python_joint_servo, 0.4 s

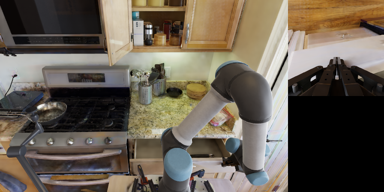R joints -272 -60 133 -145 -70 89, 207 -358 -76, 35 28 -90, 2 95 30, 1. Camera -446 150 820, 86 -1 -52, -1 -100 0
arm.servo_j([-4.743, -1.053, 2.320, -2.524, -1.224, 1.560])
arm.gripper.move(0.001)

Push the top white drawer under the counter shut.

arm.servo_j([-4.664, -0.934, 2.215, -2.419, -0.961, 1.655])
arm.gripper.move(0.000)
